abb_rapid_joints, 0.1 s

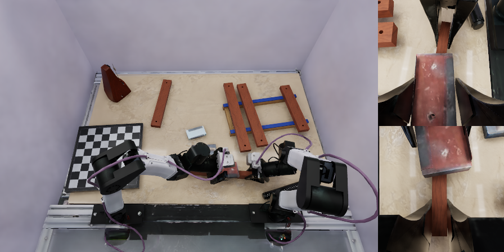R joints -13 78 22 -45 -56 -104, 150 -215 27, 9 83 -55, 100 -9 1, 20. L joints -64 104 45 31 19 12, 160 -124 66, 8 -89 -44, -100 -7 -2, 62. Camera -159 -1 963, 51 2 -86, 0 -100 -3
T_ROB_R: MoveAbsJ [-13.3,77.8,22.4,-44.6,-55.7,-103.8], vmax, fine, tool0;
T_ROB_R: g_MoveTo 19.9;
T_ROB_L: MoveAbsJ [-63.7,104.5,45.0,31.3,19.4,11.8], vmax, fine, tool0;
T_ROB_L: g_MoveTo 62.4;

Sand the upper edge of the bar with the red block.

T_ROB_R: g_MoveTo 0.0;
T_ROB_L: MoveAbsJ [-62.8,105.1,44.3,30.6,19.6,12.1], vmax, fine, tool0;
T_ROB_L: g_MoveTo 21.8;
